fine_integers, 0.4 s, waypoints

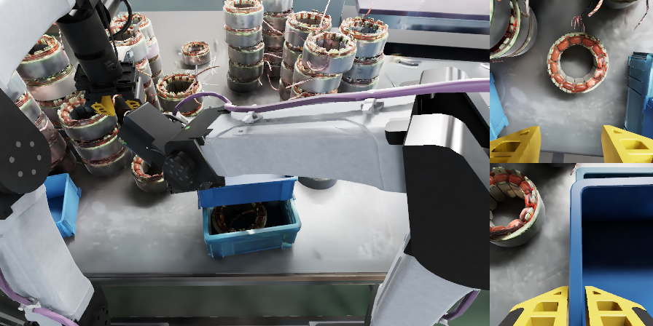R 278 81 144, 64 9 -76, 14 -99 0, 7. L 368 225 236, 17 1 -99, 13 -99 1, 39. Camera -77 -14 556, 68 0 -74, -1 -100 -1
27816,8098,14447,-28979,-2022,-10583,690,36800,22500,23564,31239,1995,2666,3897

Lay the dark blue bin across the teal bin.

27743,8025,14522,-29076,-2024,-10439,0,36818,22495,23570,31240,1984,2667,3816
